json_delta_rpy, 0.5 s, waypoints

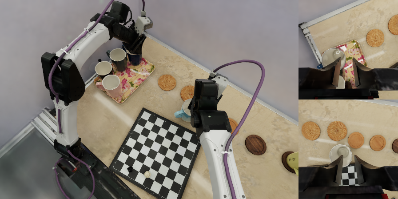R 467 -6 158, 70 8 -71, 15 -99 4, 34. L 539 386 153, 62 -28 -74, -39 -92 2, 34. Camera 142 -1 762, 32 27 -91, 62 -78 -1

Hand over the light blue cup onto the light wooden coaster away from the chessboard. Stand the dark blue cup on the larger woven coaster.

{"right": {"position": {"x": 0.1, "y": 0.0, "z": 0.0}, "grip": 0.39}, "left": {"position": {"x": 6.5, "y": 5.3, "z": 13.3}, "rotation": {"roll": -0.7, "pitch": -2.1, "yaw": -0.7}}}
